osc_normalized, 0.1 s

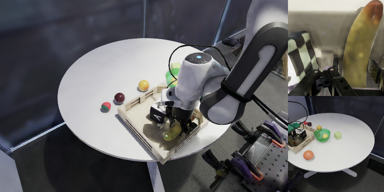R 432 144 24, -1 3 -100, -100 -3 1, 54. Camera 225 498 612, 54 -44 -71, -62 -78 1

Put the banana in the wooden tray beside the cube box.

[0.000, 0.000, 0.000, 0.000, 0.000, 0.000, -0.22]
